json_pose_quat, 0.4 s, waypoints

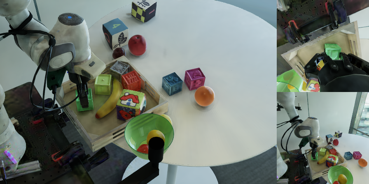R 309 15 37, -1 -1 -100, 38 93 -1, 49. Camera 12 -795 1027, 36 56 -75, 84 -54 0
{"arm": {"position": [0.309, 0.015, 0.037], "rotation": [0.004, -0.191, -0.981, 0.006], "gripper": 0.049}}

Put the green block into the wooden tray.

{"arm": {"position": [0.308, 0.018, 0.036], "rotation": [-0.003, -0.194, -0.981, 0.001], "gripper": 0.009}}
